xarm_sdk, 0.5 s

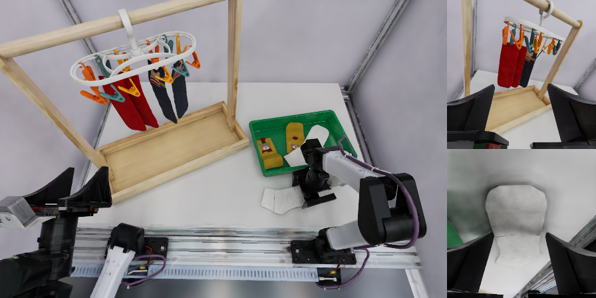R 194 -261 18, -6 -13 -99, -97 -24 9, 86. L 94 315 404, 95 0 33, -10 -95 29, 87. Camera -121 8 864, 51 2 -86, 2 -100 -1
right.set_servo_cartesian([194.3, -261.4, 18.0, 174.8, -6.6, -75.2])
right.set_gripper_position(837)
left.set_servo_cartesian([93.8, 314.5, 404.3, 42.1, -64.0, 134.8])
left.set_gripper_position(850)

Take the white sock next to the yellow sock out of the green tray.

right.set_servo_cartesian([195.5, -249.6, 65.3, 179.2, -0.6, -75.3])
right.set_gripper_position(850)
left.set_servo_cartesian([93.6, 314.6, 404.5, 41.9, -64.0, 135.0])
